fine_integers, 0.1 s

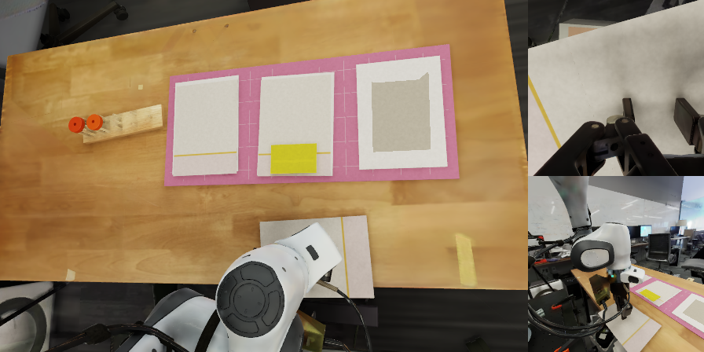R 371 -76 15, 4 4 -100, 18 98 4, 37. Camera 425 -196 706, 15 26 -95, 2 -96 -26
37117,-7630,1515,2851,30914,644,3706

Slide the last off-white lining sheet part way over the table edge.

34133,-4804,1620,3572,31160,757,3635
